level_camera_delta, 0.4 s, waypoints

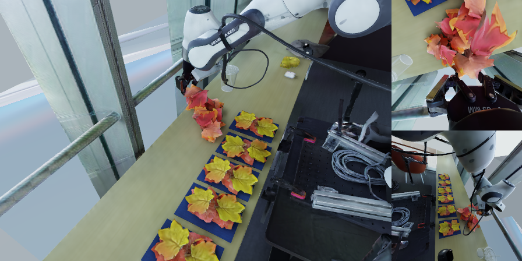R -31 544 846, -13 98 17, -73 2 -68, 59. Camera 682, 0 68 73, 100 0 0

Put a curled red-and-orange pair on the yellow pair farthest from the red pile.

R504492497500501499482
